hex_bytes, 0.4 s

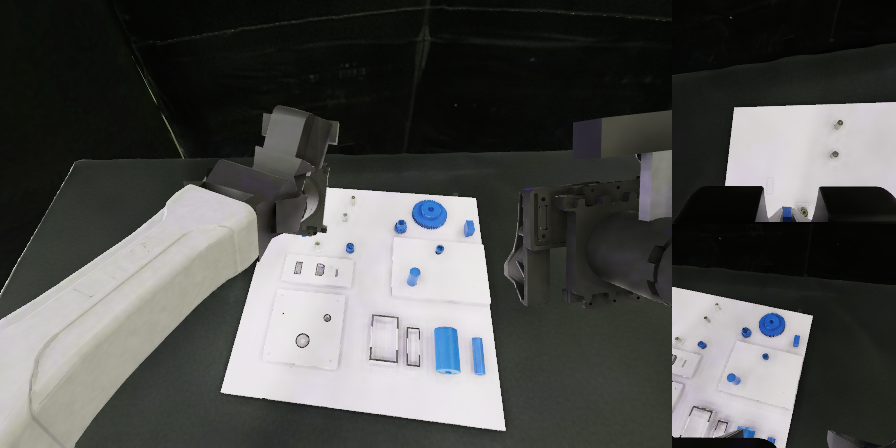R 209 333 167, -8 71 70, 99 0 12, 73. L -67 449 312, 3 75 66, 99 7 -13, 6. Camera 533, -3 82 56, 100 4 0

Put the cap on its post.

80080080080080080002D6FB8558168357C3852FFF
